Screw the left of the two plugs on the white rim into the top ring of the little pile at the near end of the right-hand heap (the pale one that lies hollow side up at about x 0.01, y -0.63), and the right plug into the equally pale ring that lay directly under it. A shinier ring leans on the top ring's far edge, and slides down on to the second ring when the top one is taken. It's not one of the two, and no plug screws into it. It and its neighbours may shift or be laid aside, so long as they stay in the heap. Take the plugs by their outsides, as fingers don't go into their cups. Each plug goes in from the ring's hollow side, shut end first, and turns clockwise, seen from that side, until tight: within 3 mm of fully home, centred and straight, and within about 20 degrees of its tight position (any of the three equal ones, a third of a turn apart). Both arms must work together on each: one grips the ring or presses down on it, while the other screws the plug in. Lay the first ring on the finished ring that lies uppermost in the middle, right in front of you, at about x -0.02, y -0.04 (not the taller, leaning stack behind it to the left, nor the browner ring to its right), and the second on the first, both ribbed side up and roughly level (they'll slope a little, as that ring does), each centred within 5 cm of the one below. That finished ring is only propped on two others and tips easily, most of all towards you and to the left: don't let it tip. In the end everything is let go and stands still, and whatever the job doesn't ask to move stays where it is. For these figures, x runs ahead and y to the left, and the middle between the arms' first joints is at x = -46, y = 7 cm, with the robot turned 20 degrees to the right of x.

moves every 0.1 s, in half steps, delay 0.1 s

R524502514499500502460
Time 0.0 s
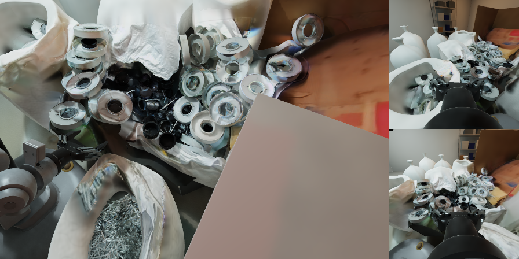C563 R419693349533559574592499460101e318659248 L299691455568557546556501417101e186622360

R547504527498502503460
R562506537498502503460e601530491
R561512539498502503460e625486455
R563522538497502505471
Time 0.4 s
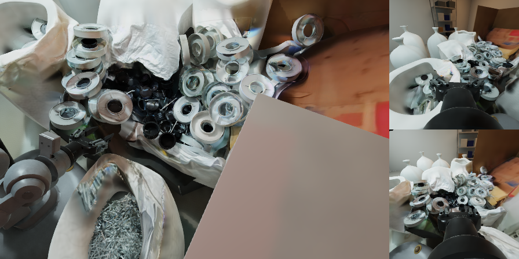C563 R430693356533560573591501458049e337661245 L299691455568557546556501417101e186622360

R564534534494502508483
R583546542492504509495e673450478
R600554552490506510500e681460508
R608564555490506510500
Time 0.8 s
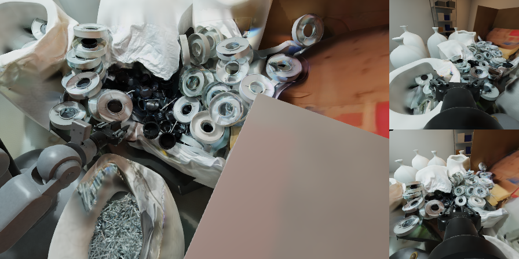C563 R445701365531565569589505455033e368654241 L299691455568557546556501417101e186622360

R611568554490508510500
R606570553492510512500e625494569
R603568551490510510500e611496576
R598572548490510510500
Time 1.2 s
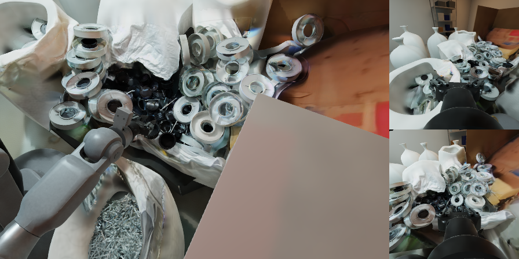C563 R463713375529571564586509450033e392653251 L299691455568557546556501417101e186622360

R597572549492508509500
R594576550492510512500e573510599
R593580549492510512500e567508607
R589578547492510509500
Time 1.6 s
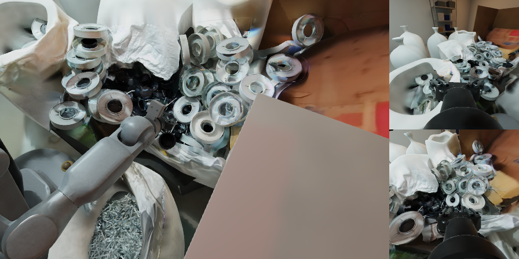C563 R481728386527576559582513445033e407656270 L299691455568557546556501417101e186622360

R579582547490512510500
R559570541492510509500
R548558533494508505500e529492588
R532542520497506505500e525486559
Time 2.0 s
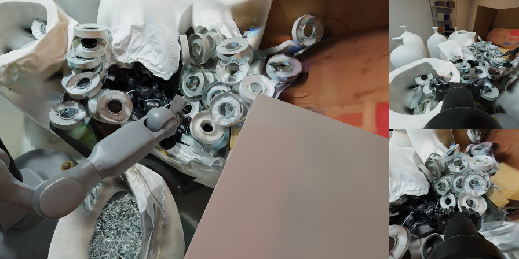C563 R495743396526581553578515439033e414659292 L299691455568557546556501417101e186622360

R521534512495504504500
R511518505
R502506504
hold
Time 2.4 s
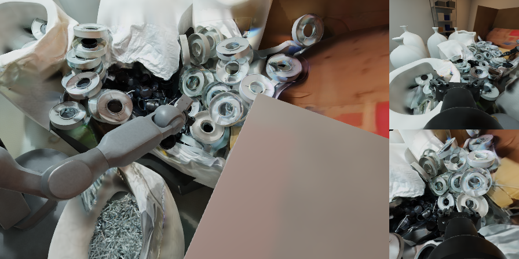C563 R497748397525583550576515437033e417657300 L299691455568557546556501417101e186622360

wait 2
R508512510
R514526519
R515538527
R517544524496500502500
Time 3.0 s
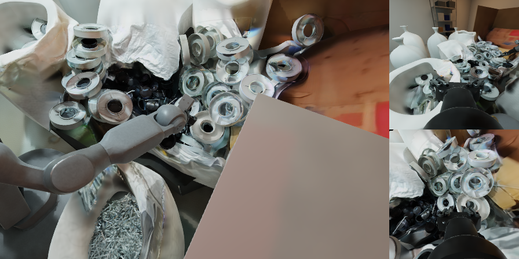C563 R499751400525582551577515438033e417657306 L299691455568557546556501417101e186622360

R519544522
R518540520
R513534509
R511524502
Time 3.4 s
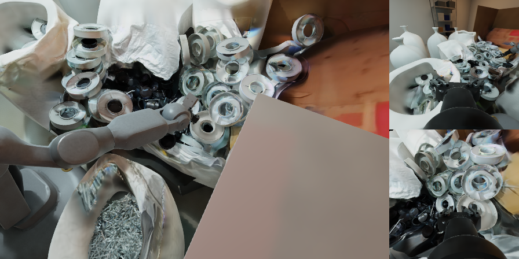C563 R502759406524583550577515438033e417656321 L299691455568557546556501417101e186622360

R507514500
R504508501
R503506499500502500467
R500502500500502500467
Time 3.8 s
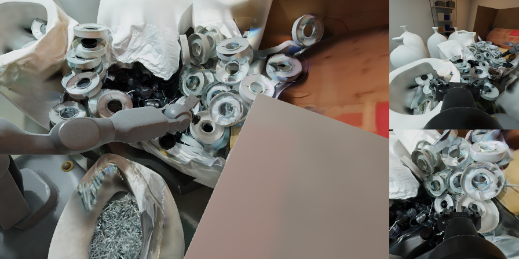C563 R503761406525583549576515437027e417654329 L299691455568557546556501417101e186622360

R500500500500500500478
hold
hold
hold
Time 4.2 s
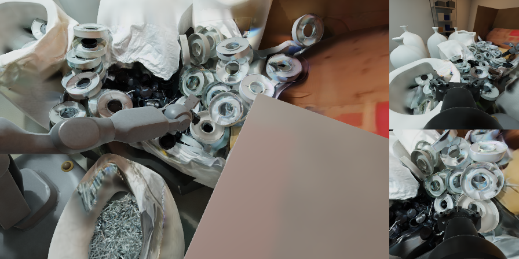C563 R503761406525583549576515437005e417654329 L299691455568557546556501417101e186622360

hold
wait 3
R501486503506506502496 L518498491499504497461
R504472505514514505496 L537496482499506494461
R508454513519520508496 L565494469496510488471
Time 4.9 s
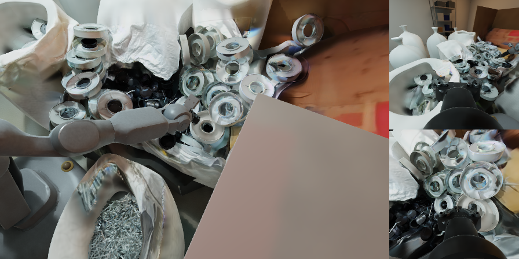C563 R503760406526583550574517435005e417655326 L301691454569557545555500416082e186623361

R509444518522524510496 L581494463492512483490
R507434532522530517496 L589498462487514479500
R504432537521536526496 L587502465485512480500
R496438548515530525496 L584506466483512479500
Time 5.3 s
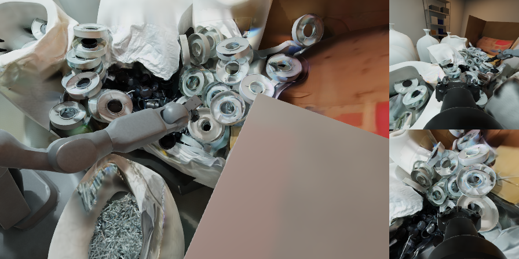C563 R504752409527579555556533424004e416658318 L317690447579550535547488413063e187629370

R489454548509520523496 L586506467481512478500
R481464550503514521496e531456519 L583510467479512478500
R487468537496510517496 L582510469478512480500
R481476531491506513496 L581512470479512481500
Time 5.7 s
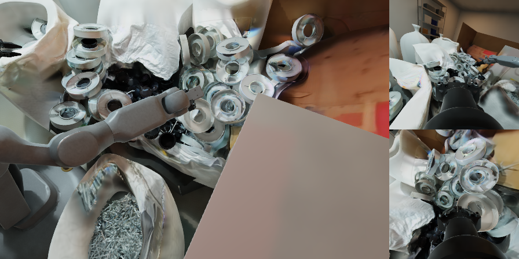C563 R499744419520582554535545418004e419654322 L337691440590539521535466413063e192641383

R472478534490504515496 L578512471479512481500
R452468545488502514496 L578514471478512483500
R440460546485500511496 L580514472475512483500
R417446554488498507496 L582514472475514483500
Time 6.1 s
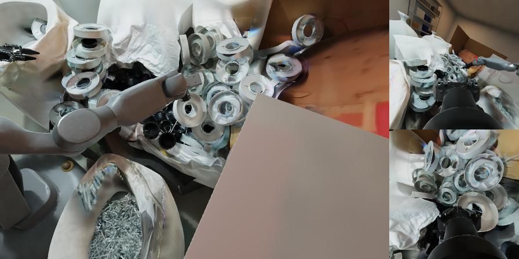C563 R491741424513588546527542413004e423646326 L351692435595530509523451416063e200653390

R409436554492498502496 L584516473476514486500
R404428548498498496496 L586518474476512486500
R407430536501500491496e510496454 L586516474476512486500
R408426524506504487496e510498444 L586520474476512489500
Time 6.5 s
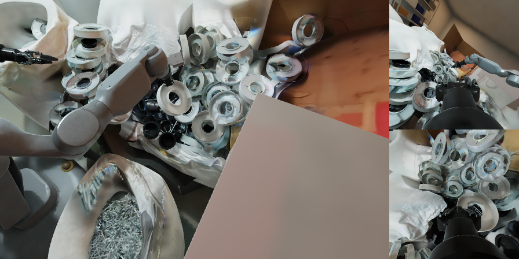C563 R475729433514591540526536410004e424645322 L369694429598519495509436424063e214668395

R407422519509508484496 L586518477477510491500
R402416515515514486496 L587518475478510493500
R402412513520520485496 L589516476480508494500e580536525
R408410503525528485496 L590516479482504498500e576530523
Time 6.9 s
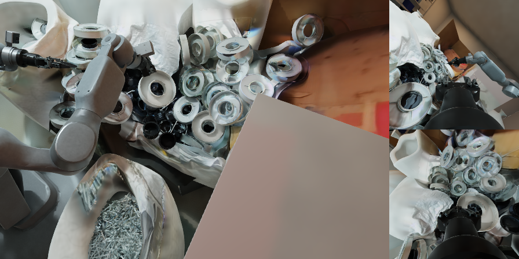C563 R459715435529586543520539410004e425647313 L387696424598511485498425434063e231679397

R407412497528534488496 L587520479486500503500
R422426493527532492496e476538486 L577516480492500502500
R432440493525530495496e475538497 L567510483
R452458492520526499496 L550510491
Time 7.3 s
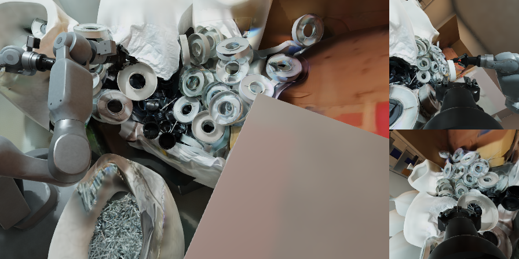C563 R444698432549573547499555416004e421652308 L405699420598509484498420440063e246685400

R462468496517518500496 L537506492e529502518
R482484498508508498496 L518506498e512498518
R489494502 L506504499
R499496502 L499506502
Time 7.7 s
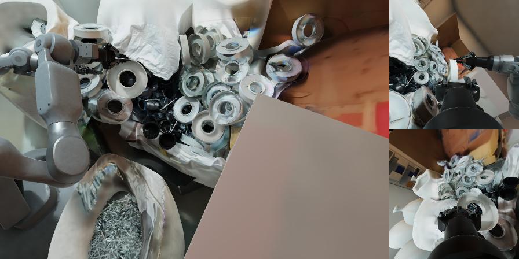C563 R439695431553570548493560420004e419655308 L410699419598509484498420441063e251686401

R499494502 L500504500
R501494503
R501494503
R501496503
R502496501
R502496501
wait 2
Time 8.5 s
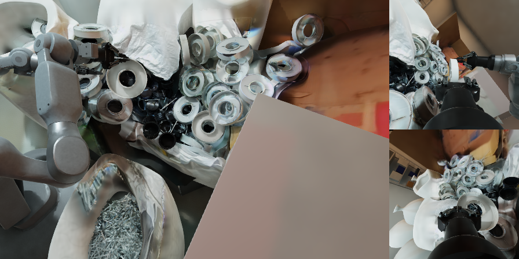C563 R439695432553570548493560420004e419655308 L410700419598509484498420441063e251686401

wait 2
L519502496498502499494
L536506493496504495494
L552504487495504494489
L557512488496502495492
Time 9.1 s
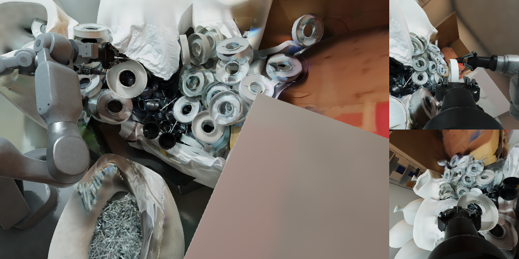C563 R439694432553570548493560421004e419655308 L414700419598507482496419442057e255686402

L548504487498502496491e543500515
L536506490498502499495e528496519
L518504495499500502460
L506502499499500502460
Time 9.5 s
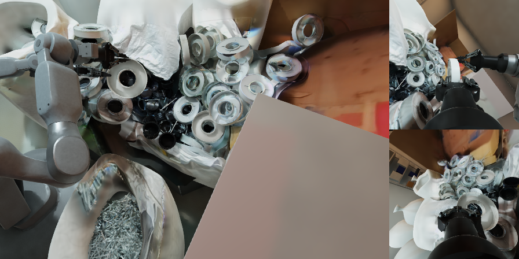C563 R439694432553570548493560421004e419655308 L423701417598505481494418443043e263686405

L501498496500502500464
L501498496500502500467
L501498496500500500467
L499498494500500500467
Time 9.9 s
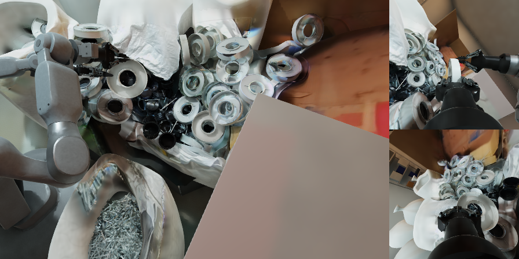C563 R439694432553570548493560421004e419655308 L423701417598506482494418443034e263686405

L501498496
hold
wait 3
R500500500500500500522
R500500500500500500522
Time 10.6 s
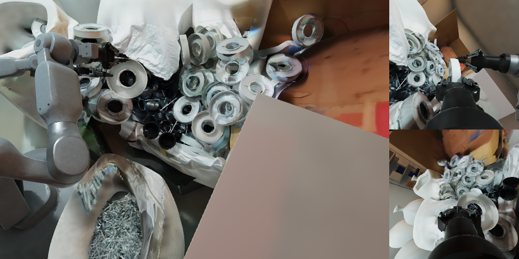C563 R439694432553570548493560421006e419655308 L423701417598506482494419442034e263686405

R500500500500500500518
R498502499499502502506 L501496503
L499496504
L499498504
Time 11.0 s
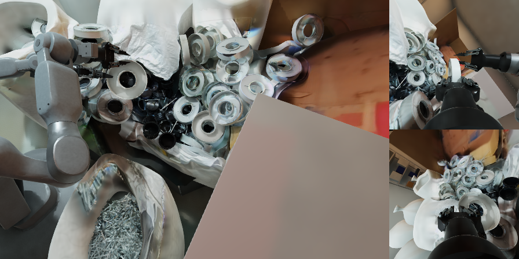C563 R438694432553570548493560421025e419655308 L423702416598506481494418443034e263687404

L499498504
hold
R506484485
R509466470
R517456454497470491500
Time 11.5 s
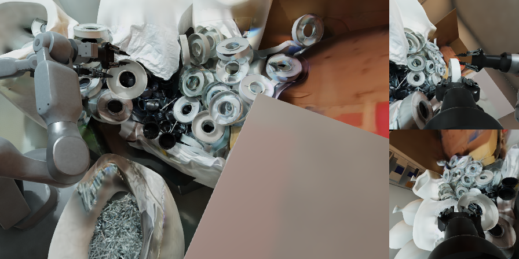C563 R440692429553570547492560420025e421651302 L423701416598506481494418443034e263687404

R518462445491438482500
R530480428485428475500
R526490430485426475500e500410362
R531504427484428474500e489410381
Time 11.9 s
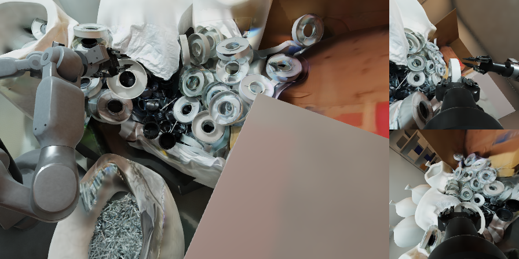C563 R443686420538567563535553423025e424639283 L423701416598506481494418443034e263686404

R536512423483430472500
R541524422482436473514
R540532423480440476514
R540536431479446478523
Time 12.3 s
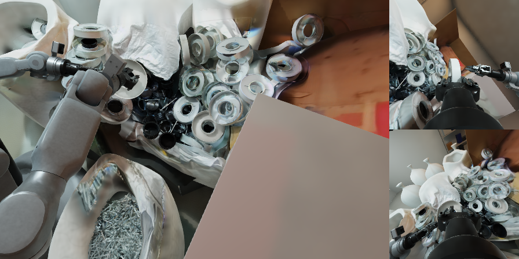C563 R448688406516569570579534448032e422623265 L423701416598506481494418443034e263686405

R541534436479452481516
R536536444480456486522
R535536449479458488514
R530538455476458489520
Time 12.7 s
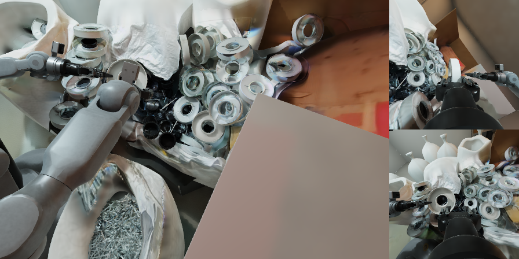C563 R454695394501578563596517478058e422619265 L423701416598506481494418443034e263686405

R527538460475458490513
R528542463472454491519
R527548465470450491513
R524560468463442494515
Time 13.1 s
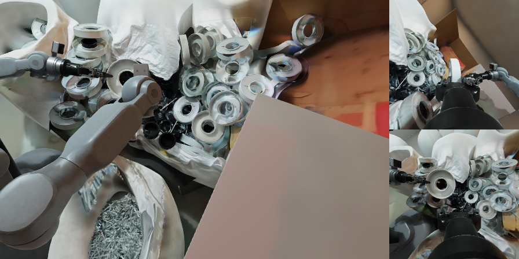C563 R458704385488589544599509510079e428617275 L423701416598506481494418443034e263686405

R524568468457438495509
R521576476452440499506
R517582478450442499500
R511576491461456500500
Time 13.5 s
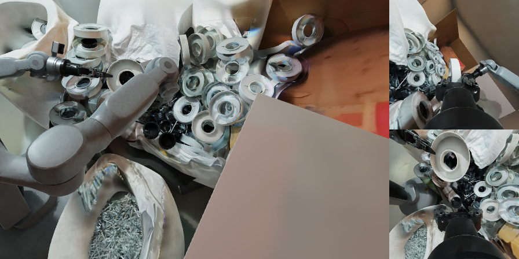C563 R460721379477597500582519554091e433620302 L423701416598506481494418443034e263686405

R508568496470470501500
R507560493483488500500
R498554499
R502532494
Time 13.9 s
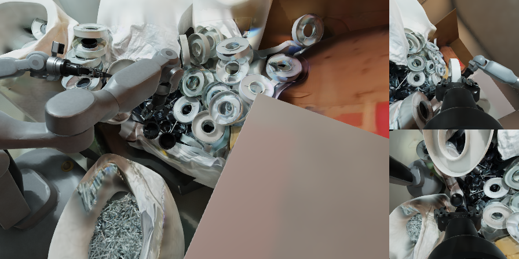C563 R461732379478596485574526561091e433624321 L423701416598506481494418443034e263686405

R498512499e501496506
Re502490501
hold
hold
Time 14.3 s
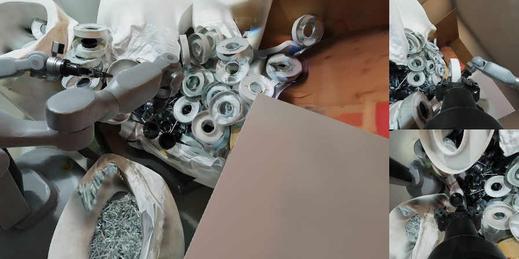C563 R461734379478596485575527561091e432625323 L423701416598506481494418443034e263686405

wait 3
R489514505
R478526511
R469544510
R468552507
